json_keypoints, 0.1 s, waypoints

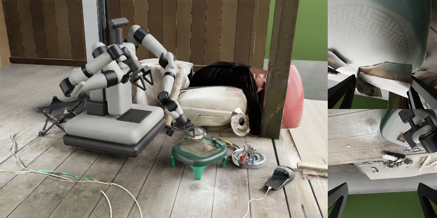R 276 -261 480, 57 0 -82, 3 100 2, 89. L 456 -97 176, 44 26 -86, -65 75 -11, 66. Camera 853 -1665 912, -31 89 -34, 94 33 0
{"right": {"points": [207.1, -260.8, 578.2, 274.1, -315.2, 478.6, 277.7, -206.1, 481.3]}, "left": {"points": [402.6, -128.5, 278.9, 427.8, -64.5, 171.5, 484.0, -129.2, 180.8]}}

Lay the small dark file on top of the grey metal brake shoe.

{"left": {"points": [360.1, -71.7, 296.9, 410.9, -32.8, 189.5, 435.7, -97.3, 200.7]}}
